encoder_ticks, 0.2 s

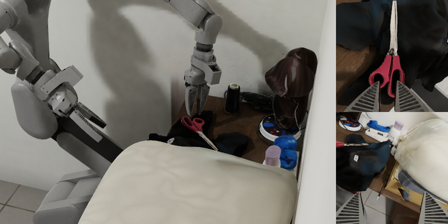R joints -139 -62 66 -167 114 -62 -56, 369 -264 221, 76 1 -64, 32 -88 36, 119. L joints -32 -22 -166 -59 -150 38 -56, 563 91 93, -6 -18 -98, -66 -73 18, 29. Camera 971 -1390 1241, -26 76 -60, 95 32 0
464,1342,2796,144,3348,1339,1412,119,1689,1795,163,1377,338,2476,1410,29

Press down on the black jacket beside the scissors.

464,1342,2796,144,3348,1339,1412,119,1627,1789,160,1330,355,2475,1383,29
